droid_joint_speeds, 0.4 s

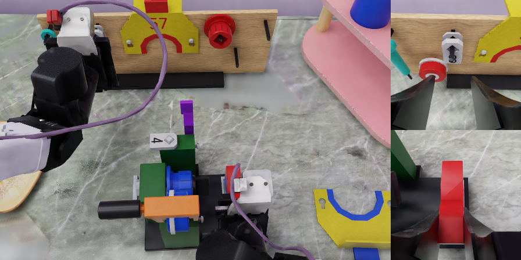R joints 67 91 26 24 58 35, 240 -76 56, 94 5 -34, 5 -100 0, 26. L joints -20 102 53 37 -21 -4, 491 192 159, 98 2 -18, 3 -100 1, 52. Camera 5 -10 706, 51 1 -86, 1 -100 -1

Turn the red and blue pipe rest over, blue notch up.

[-0.01, -0.21, 0.06, -0.21, -0.01, 0.00, 0.84, 0.00, 0.00, 0.00, 0.00, 0.00, 0.00, 0.40]
